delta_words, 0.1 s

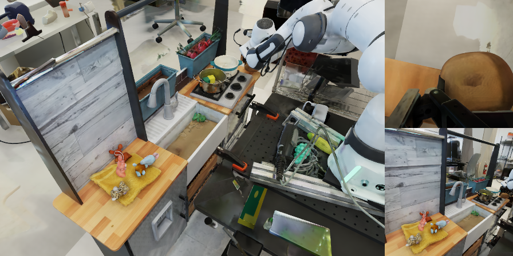R 323 796 1265, 5 89 45, 94 11 -33, 73. Camera 926, 0 71 71, 100 0 0

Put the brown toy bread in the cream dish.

R up 22 near 4 tipaway 0 close 41
